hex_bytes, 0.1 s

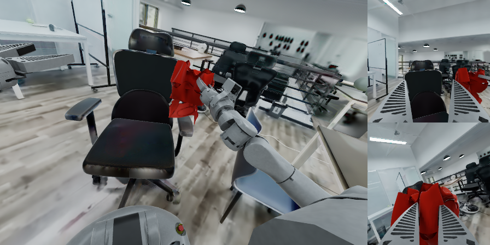R 130 191 667, -23 -8 97, 90 37 24, 47. L -329 121 419, 22 -7 97, 98 0 -22, 106. Base. Head -22 35. Camera 1173, 10 53 84, 98 -19 0

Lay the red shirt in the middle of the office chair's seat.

7767A68328027BA821F4A8008008008008008001AA800800800800800
